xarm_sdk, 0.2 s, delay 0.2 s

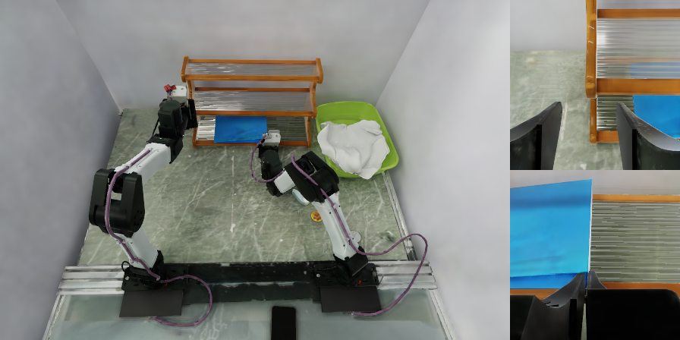R 525 -70 50, 100 -1 1, -1 -100 1, 2. L 524 231 214, 97 -1 -24, -1 -100 0, 51. Camera -186 9 956, 53 -3 -85, -2 -100 2
right.set_servo_cartesian([525.3, -70.1, 50.1, 25.6, -89.1, 154.0])
right.set_gripper_position(18)
left.set_servo_cartesian([524.4, 230.7, 213.8, -179.4, -76.3, -1.1])
left.set_gripper_position(493)

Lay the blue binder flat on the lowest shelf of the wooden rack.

right.set_servo_cartesian([527.7, -77.5, 42.9, 51.0, -88.3, 128.1])
right.set_gripper_position(0)
left.set_servo_cartesian([524.4, 230.7, 213.9, -179.4, -76.3, -1.1])
left.set_gripper_position(483)
